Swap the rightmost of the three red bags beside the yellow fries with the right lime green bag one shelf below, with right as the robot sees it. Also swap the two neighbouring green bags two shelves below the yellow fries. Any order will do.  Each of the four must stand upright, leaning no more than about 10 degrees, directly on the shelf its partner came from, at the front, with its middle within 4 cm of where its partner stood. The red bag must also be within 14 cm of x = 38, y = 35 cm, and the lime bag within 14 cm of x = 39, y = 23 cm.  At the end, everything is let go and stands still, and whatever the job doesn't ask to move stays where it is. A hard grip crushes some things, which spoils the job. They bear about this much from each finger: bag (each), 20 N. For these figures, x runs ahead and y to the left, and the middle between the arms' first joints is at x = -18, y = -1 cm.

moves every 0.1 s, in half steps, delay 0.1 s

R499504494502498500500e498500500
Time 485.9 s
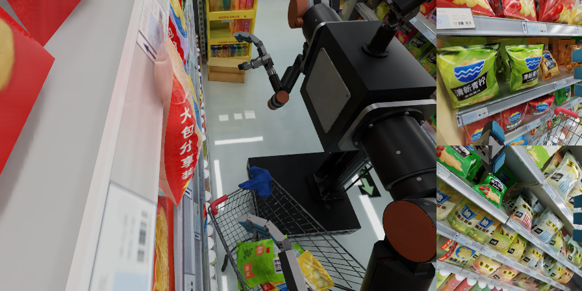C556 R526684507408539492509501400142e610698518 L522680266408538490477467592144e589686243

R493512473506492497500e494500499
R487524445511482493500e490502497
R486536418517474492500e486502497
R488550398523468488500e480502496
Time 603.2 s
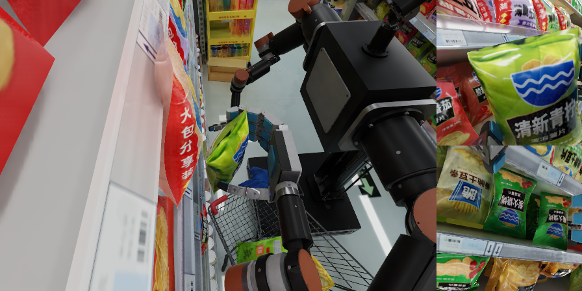C556 R490741430400509500503534594139e569697527 L504620320401506511509470595114e562643236

L478500498500490500490
L478500498500490500490
L478500498500488500490e491506513
L478500496498488500490e489508515
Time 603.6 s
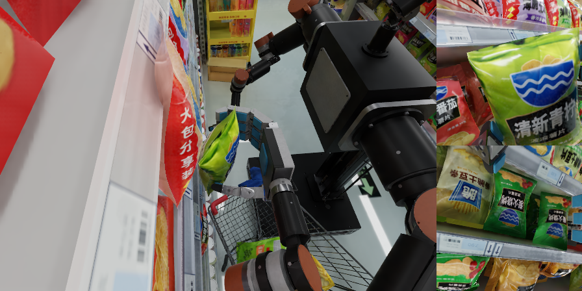C556 R490741430400509500503534594139e569697527 L499620319400506503501470595114e561643236

L478500498500490500490
L478498498500490500490
L476500496500490500490
L476500498500490500490
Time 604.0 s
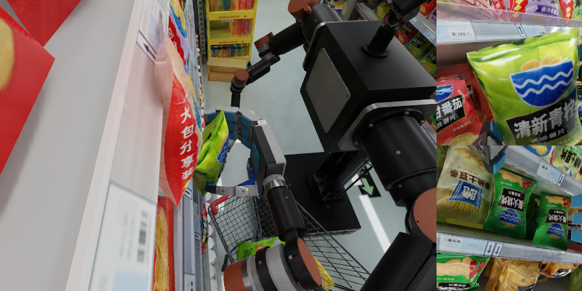C556 R490741430400509500503534594139e569697527 L494620319400506495493470595114e560644238

L478500498500488500504
L478500498498488500500
L478500498498490500490e488504517
L478498498500490500490e488508519
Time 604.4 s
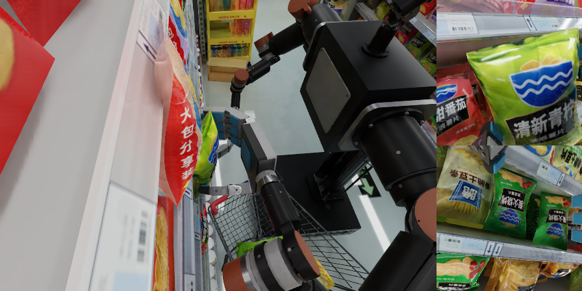C556 R490741430400509500503534594139e569697527 L490620318401506486485471595114e558643240

L478500498502490500504
L476500498500490500500
L478502498500492500500
L480500498500494500500
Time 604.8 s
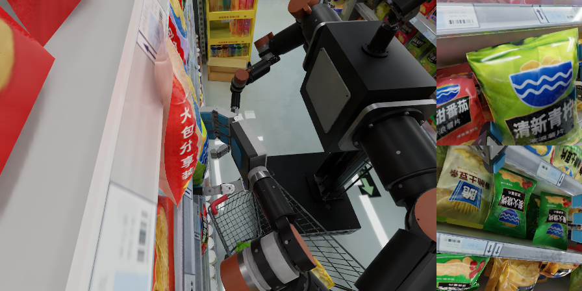C556 R490741430400509500503534594139e569697527 L485620317402506479478471593113e557644243

L486500499
L488500501500496500500e490506517
L486502501500494500500e490510519
L486500501500494500500
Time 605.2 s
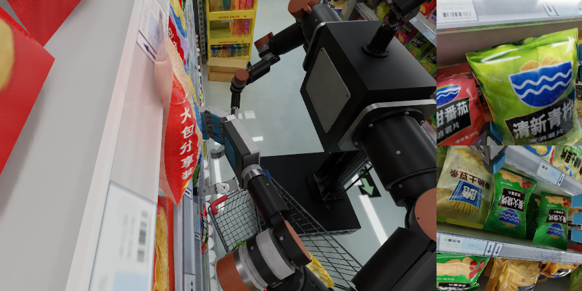C556 R490741430400509500503534594139e569697527 L481620317403506475474471592113e555644245

L492500499
L492500499
L490500499500498500500
L490500499500496500500
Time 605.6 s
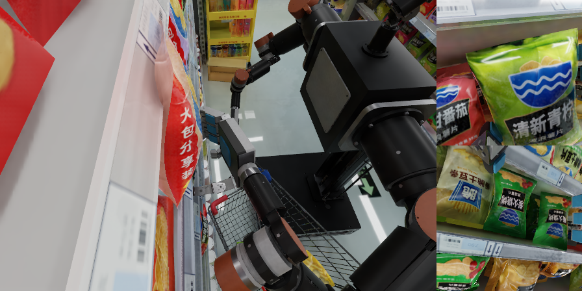C556 R490741430400509500503534594139e569697527 L479620317404506473472471592113e554645246

L490500499e492510517
L494500501500498500500e492510519
L494500501
L494502499500498500500
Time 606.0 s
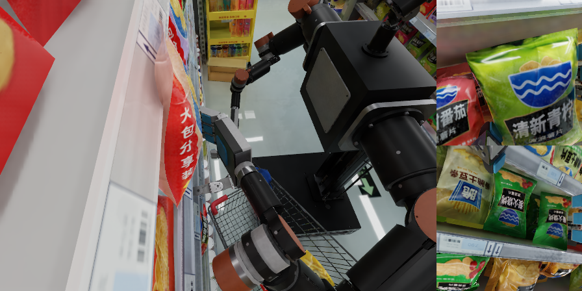C556 R490741430400509500503534594139e569697527 L478620317404506471471471591113e553645249

L494504497
L494504499500498500500
L496504500
L498502500e495510514
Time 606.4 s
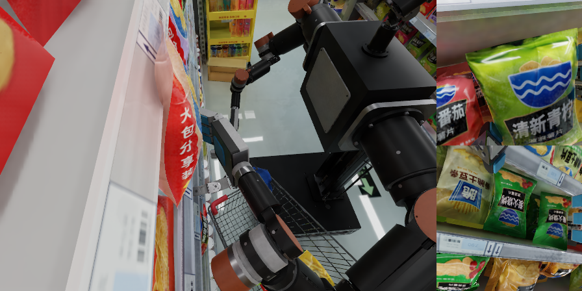C556 R490741430400509500503534594139e569697527 L476621317405506470470471591113e553646249

L498502500e495510514
L498502500502498500500
L498504498
L498506498
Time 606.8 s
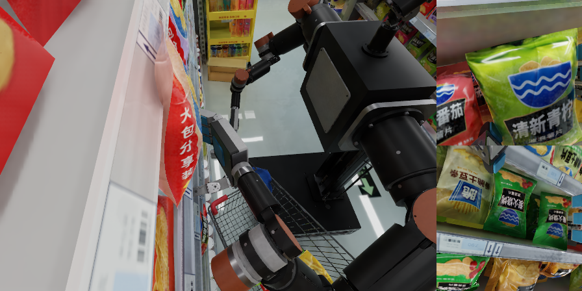C556 R490741430400509500503534594139e569697527 L476621317405506469469471590113e553647251

L498506498
L498504498
hold
L500504498
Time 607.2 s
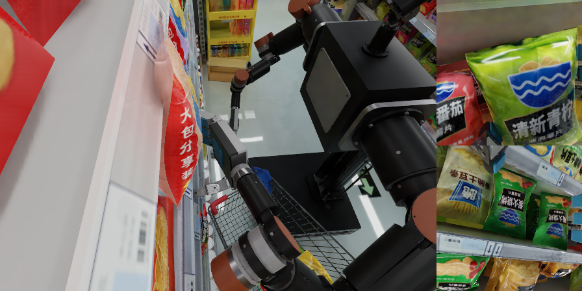C556 R490741430400509500503534594139e569697527 L476622316405506469469471590113e553648251

L500506498e497508510
L498504498e497508512
hold
hold
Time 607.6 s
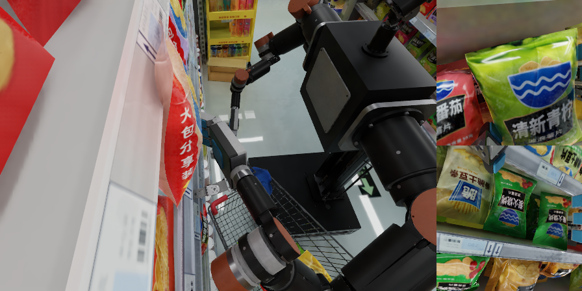C556 R490741430400509500503534594139e569697527 L476623316405506469469471590113e553649252

hold
hold
L500500500500500500508
hold
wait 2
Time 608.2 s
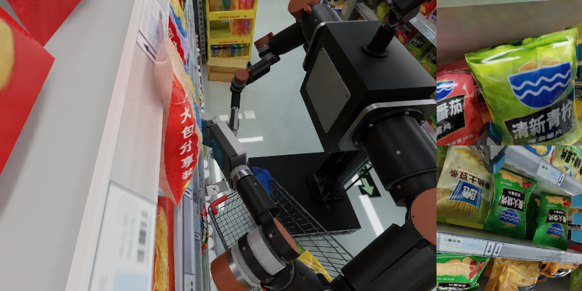C556 R490741430400509500503534594139e569697527 L476623316405506469469471590113e553650252

hold
L500500500500500500514
L502500500500500500507
L504500498500500500510
L504500496500500500507
L504502496500500500511
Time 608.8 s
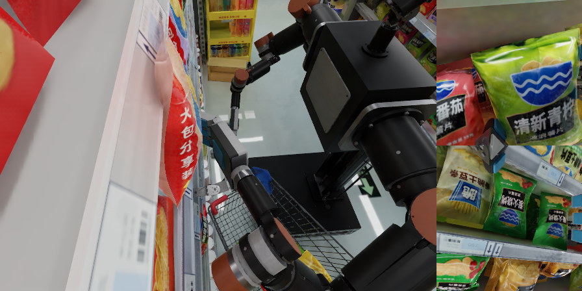C556 R490741430400509500503534594139e569697527 L476623316405506469469471590117e553650251

L504502496500500500509
L506500497500500500511
L508500497500500500508
L514500499500500500508
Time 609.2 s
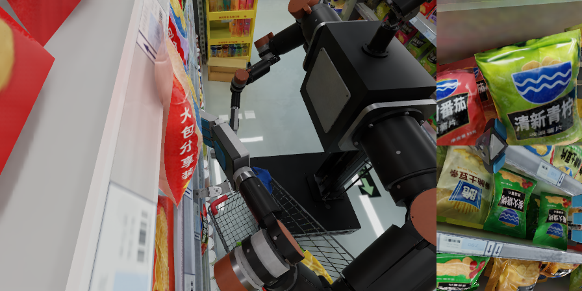C556 R490741430400509500503534594139e569697527 L477623315405506469469470590130e554650250

L518500502500500500506
L522500504500500500506
L524500504
L524500504
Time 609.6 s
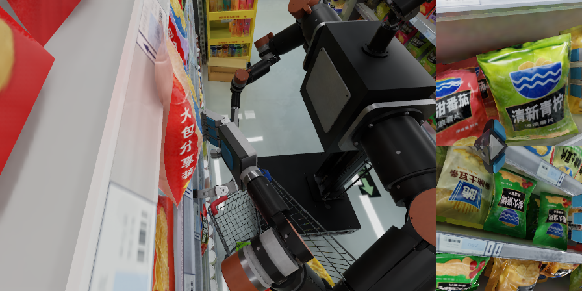C556 R490741430400509500503534594139e569697527 L482623316405506469469471590136e555651249

L524500504
L524500502500504500500
L524500502500508500500
L524500504502510500500
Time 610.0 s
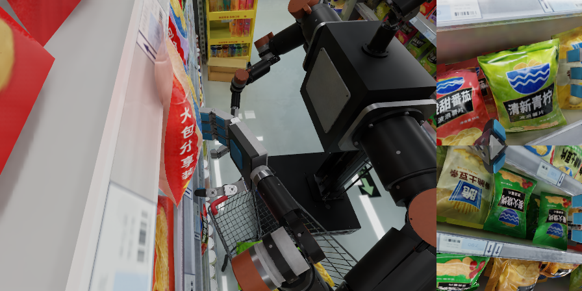C556 R490741430400509500503534594139e569697527 L487623316404507472472470591136e556651247

L524498504504512500500
L514500501502508500500
L512500501500506500500
L516500502502510500500
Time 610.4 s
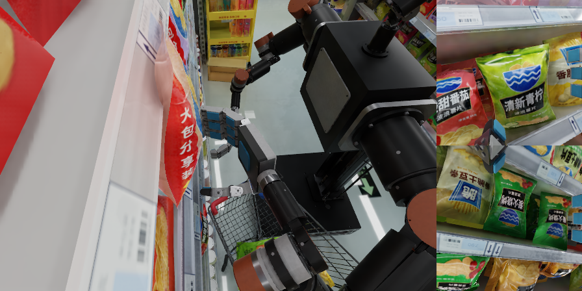C556 R490741430400509500503534594139e569697527 L491623317402507479478469592137e557653246

L514500501502508502500
L514502501502506500500
L516500504502508500500
L514500501502508500500
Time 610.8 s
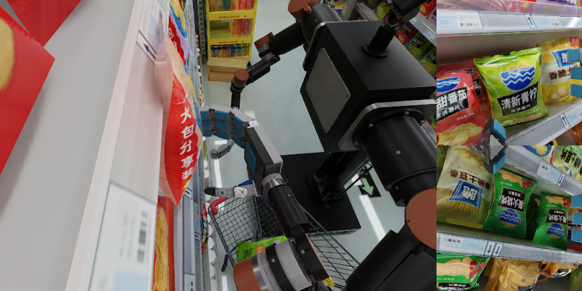C556 R490741430400509500503534594139e569697527 L494622318401506485484467593137e558654245

L510500501500506500500
L508500501500504500500
L510498501502506500500e505496488
L510498501e505496488
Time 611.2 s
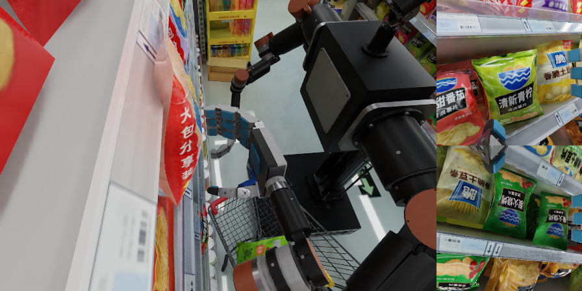C556 R490741430400509500503534594139e569697527 L496622318401506490489466593137e558654245

L508498501500504500500
L506498503
L504498500
L508492501500504500500
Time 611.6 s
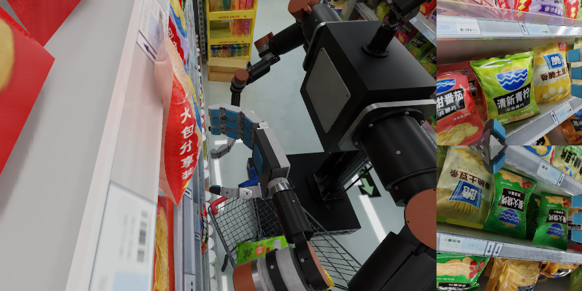C556 R490741430400509500503534594139e569697527 L498622318400506492490466594137e559653244

L514488501500508500500
L510488501500506500500
L506490501
L502496500
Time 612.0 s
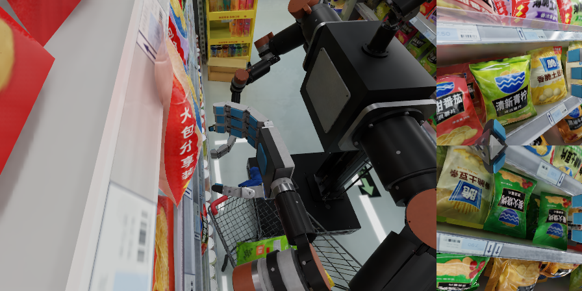C556 R490741430400509500503534594139e569697527 L500619318400506496494466594137e558652244

hold
hold
hold
hold
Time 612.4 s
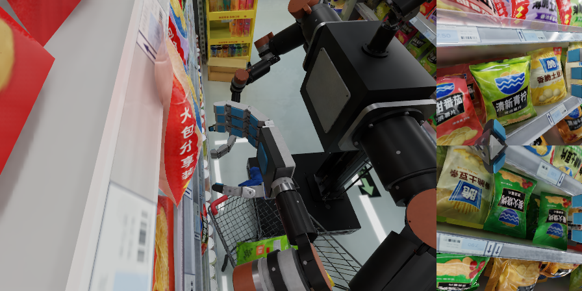C556 R490741430400509500503534594139e569697527 L500619318400506496494466594137e558652244

hold
hold
hold
hold
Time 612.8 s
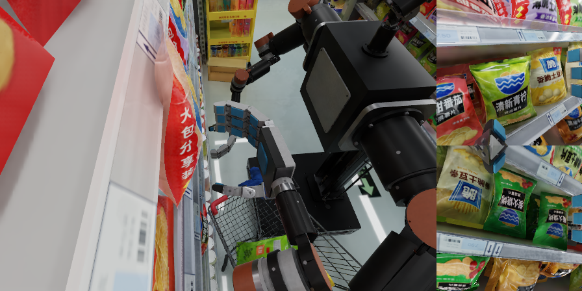C556 R490741430400509500503534594139e569697527 L500619318400506496494466594137e558652244

hold
hold
hold
hold
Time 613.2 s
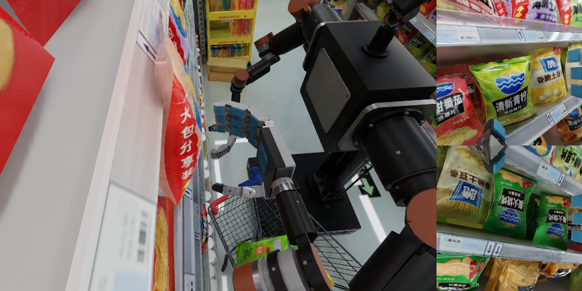C556 R490741430400509500503534594139e569697527 L500619318400506496494466594137e558652244

done
